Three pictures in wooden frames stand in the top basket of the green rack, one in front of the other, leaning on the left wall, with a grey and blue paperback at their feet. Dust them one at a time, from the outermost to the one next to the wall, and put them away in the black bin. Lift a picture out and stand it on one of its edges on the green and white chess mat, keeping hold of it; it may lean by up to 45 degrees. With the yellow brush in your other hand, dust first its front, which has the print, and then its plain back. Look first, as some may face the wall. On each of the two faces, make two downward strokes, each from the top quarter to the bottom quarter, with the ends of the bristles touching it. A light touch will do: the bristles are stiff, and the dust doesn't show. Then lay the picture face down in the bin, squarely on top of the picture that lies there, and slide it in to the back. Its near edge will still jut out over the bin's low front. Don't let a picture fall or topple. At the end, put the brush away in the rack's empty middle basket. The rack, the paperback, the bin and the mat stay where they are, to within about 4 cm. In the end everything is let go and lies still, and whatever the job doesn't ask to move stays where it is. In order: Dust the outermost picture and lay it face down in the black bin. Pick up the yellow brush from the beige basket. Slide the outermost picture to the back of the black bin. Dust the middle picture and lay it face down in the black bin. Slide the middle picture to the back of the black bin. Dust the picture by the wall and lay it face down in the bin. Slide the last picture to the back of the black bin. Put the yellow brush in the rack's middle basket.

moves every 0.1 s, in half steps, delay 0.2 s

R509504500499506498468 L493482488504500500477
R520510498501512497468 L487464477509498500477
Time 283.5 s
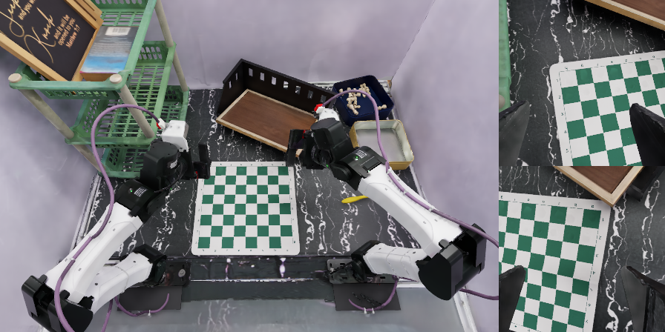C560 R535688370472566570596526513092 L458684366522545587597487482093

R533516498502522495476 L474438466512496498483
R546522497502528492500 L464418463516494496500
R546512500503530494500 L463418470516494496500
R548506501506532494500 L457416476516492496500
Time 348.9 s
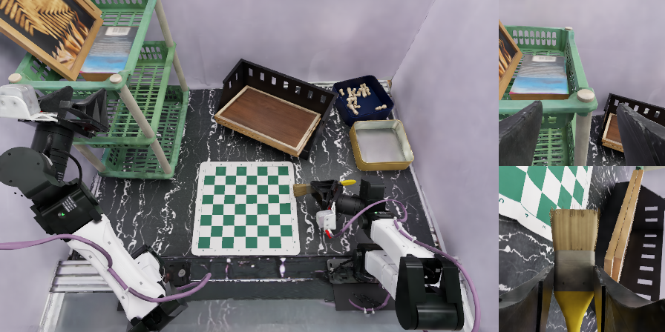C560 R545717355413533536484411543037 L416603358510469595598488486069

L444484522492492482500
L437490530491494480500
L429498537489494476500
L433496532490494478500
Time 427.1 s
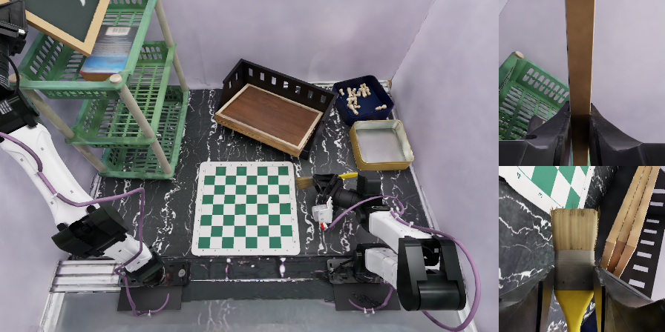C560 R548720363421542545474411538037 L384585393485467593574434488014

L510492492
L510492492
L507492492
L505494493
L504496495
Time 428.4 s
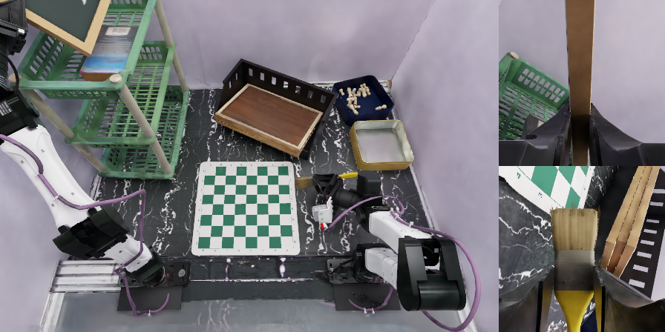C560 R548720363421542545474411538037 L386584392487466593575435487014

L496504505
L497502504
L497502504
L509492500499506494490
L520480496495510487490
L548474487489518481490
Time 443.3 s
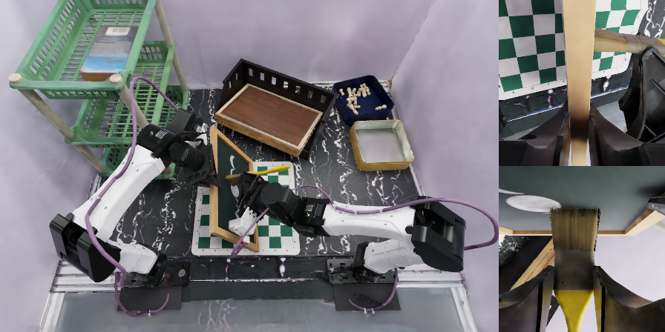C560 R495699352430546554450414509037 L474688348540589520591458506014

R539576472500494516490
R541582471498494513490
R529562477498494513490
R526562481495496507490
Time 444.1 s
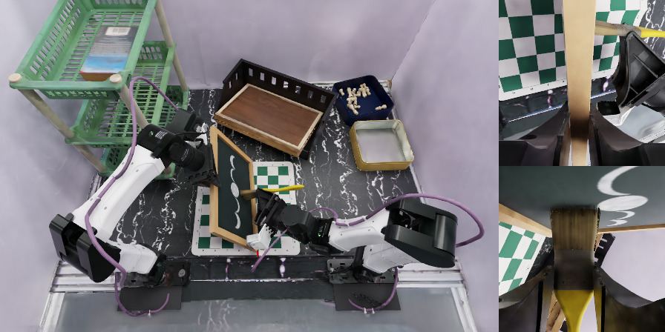C560 R505716348427539556457410508037 L475688348540589521591458506014

R552456494494492473490 L500482500
R554450502495494466490 L500472500
R564462508494494460490 L493442483505496497490
R577484510491496455490 L489414467510494492490
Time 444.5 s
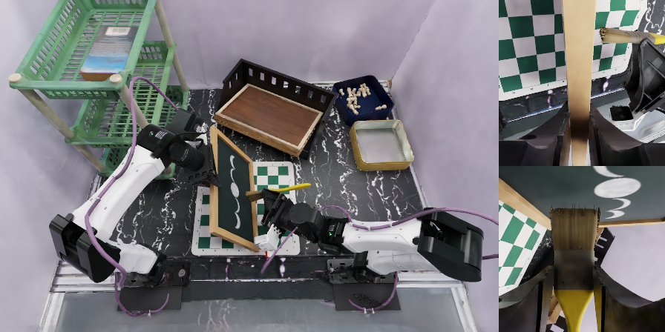C560 R509702348426541554456411507037 L474687347540589521591458506014

R584514508490498457490 L486398458515492490490
R581528506489498463490 L482388451518488488490
R569534501489496472490 L483394452518486488490
R572534506490496478490 L481404453514486488490
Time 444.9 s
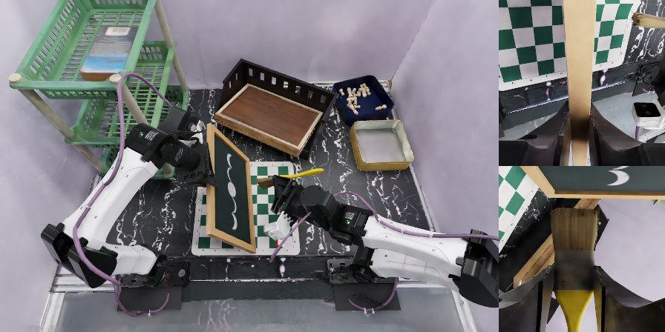C560 R518697351432549555447416509037 L473677343542587526590456504014

R572528510492498486490 L480410456512484489490
R553522505494496489490 L486434471509486491490
R551534501493496492490 L492456486526526511490
R552548499492496493490 L497474499545564528490
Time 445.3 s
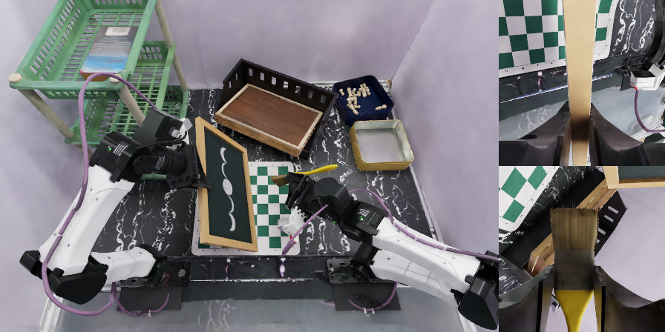C560 R530697355437552558444418514037 L470665335544583534587451505014

R564558504491498496490 L499482507564598545490
R571566504489500497490 L502484515575616552490
R555568497487496498490 L499484519581624556490
R544566492487494501490 L496482523584626556490
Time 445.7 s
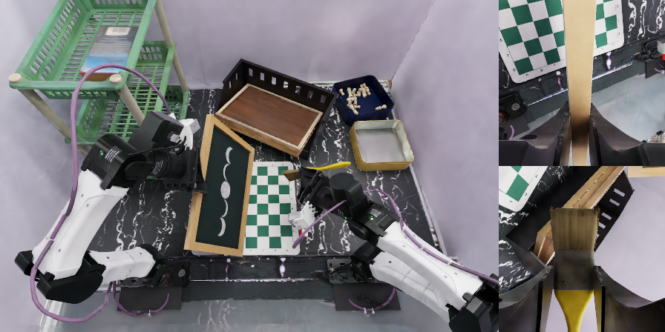C560 R539698359439551561447417516037 L470664332545583534587467464014

R529560486486490503490 L496482525587628557490
R523554483487490505490 L495480528587628557490
R506542478488486507490 L495478528587630557490
R497534474488484507490 L495478528588630556490
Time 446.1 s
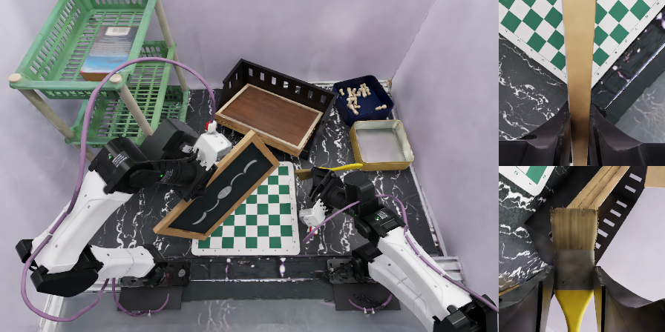C560 R546702360440550562450416520037 L471664332545583533542513410014

R480524468488478507490 L494480526588630556490
R472516465488476507490 L494482526588630556490
R456504458489472506490 L499478528588630556490
R444488456489470506490 L505476529590630555490
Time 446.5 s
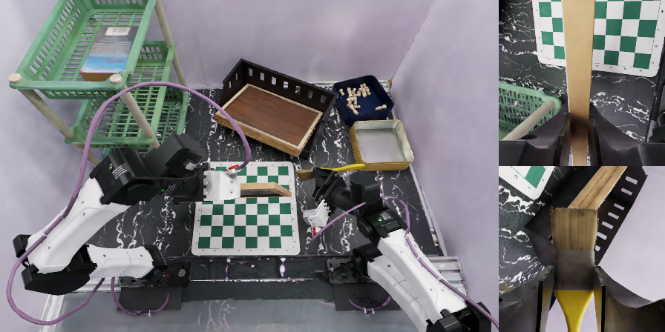C560 R545702359434548557453414518037 L470664332545583532474546415014

R427472451491466505490 L511490533563602540490
R419462453492466507490 L518504536535574526490
R440480462489474506490 L523504533516546512490
R443490467488478502490 L523518533499534510490
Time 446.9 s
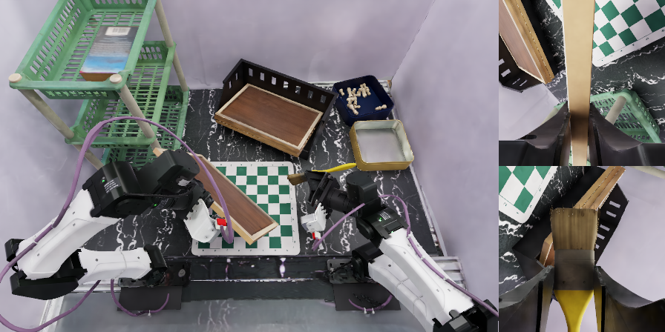C560 R535696354425546548453412510037 L469665333544584531433554449014

R442490470488480502490 L524532528489532509490
R441482471490480503490 L522532522485528506490
R435474474493480504490 L513542523479526507490
R435470477496482505490 L505544522474526507490
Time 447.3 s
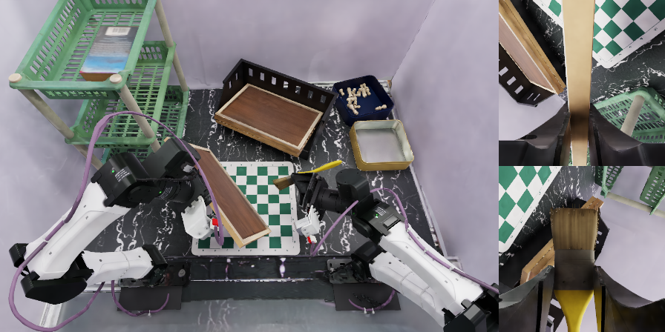C560 R524692348418546534453412508037 L470671338542589520424546455014

R437470480497482504490 L502542520473522506490
R431468479498482505490 L510542518476518506490
R435468481498482505490 L518538508479516507490
R442470482498484505490 L520532503482512505490
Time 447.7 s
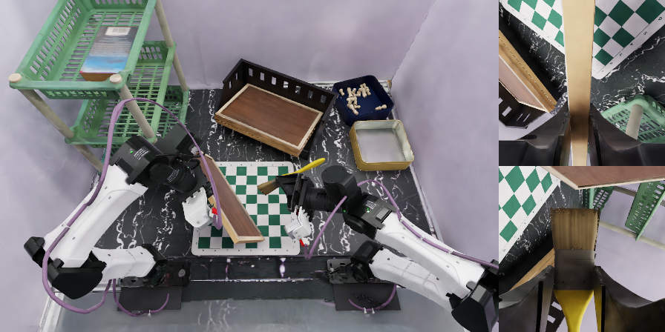C560 R515689345415547526453412505037 L469677342538592509419538455014

R448470485501486506490 L517528502482508505490
R457474487501488506490 L512524500484506504490
R461480487500490504490 L511518499486506503490
R466484489499490503490 L510516497488504502490
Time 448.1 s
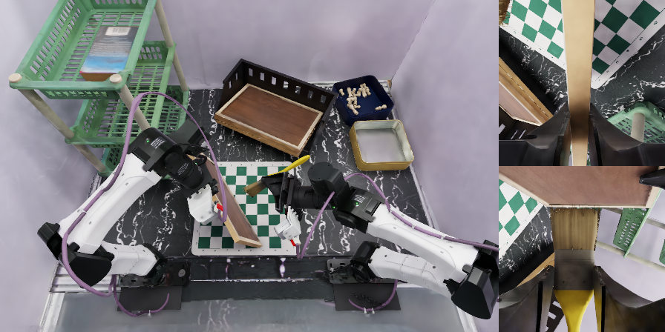C560 R505684342412545518454411501037 L471682344534594502416532455014

R476486493499494503490 L507512496489504501490
R480488493499494503490 L505512497489504501490
R483492494499494503490 L505512497489504501490
R482492492499494503490 L504514498489504504490
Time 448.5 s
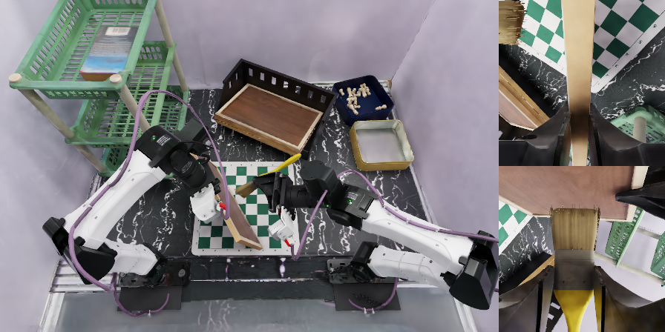C560 R502682341412544515455411499037 L472683344534594500416531455014

R480492493499494503490 L504514498489502504490
R479490491499494503490 L501514497489502504490
R483490494499494503490 L501512497490502503490
R491494496 L500510496490502503490
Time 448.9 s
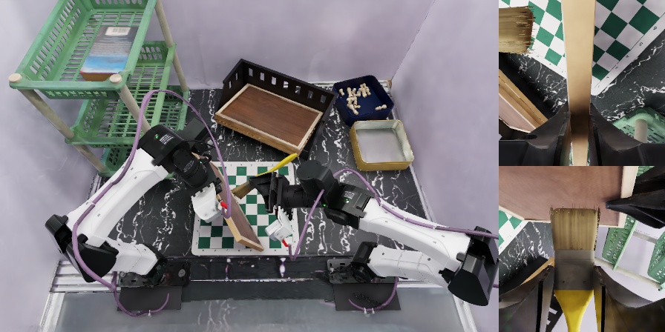C560 R499681340411544513456410498037 L473684344534594499416530455014

R496496497 L498510496491502505490
R498500496 L498510496491502505490
R498498496 L498510496491502505490
L497508495491502505490
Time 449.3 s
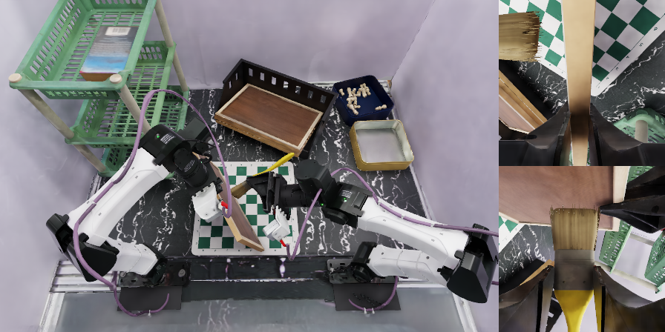C560 R498681340411544513456410498037 L473684344534594499416530455014

R498500496 L496508493493502504490
L496508493493502504490
L495508491495500503490
L495508491495500503490
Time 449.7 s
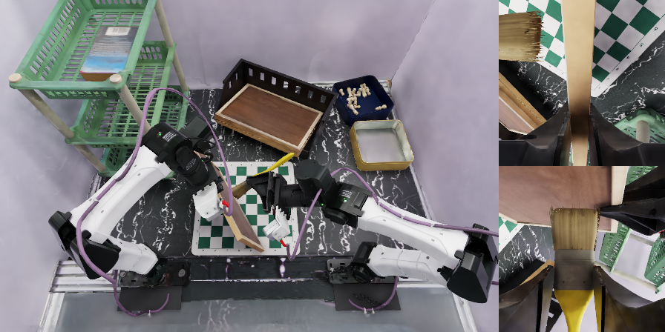C560 R498681340411543512456410498037 L473684345534594498415529456014

L495508491494500501490
L495508491494500501490
L496508493
L499506494
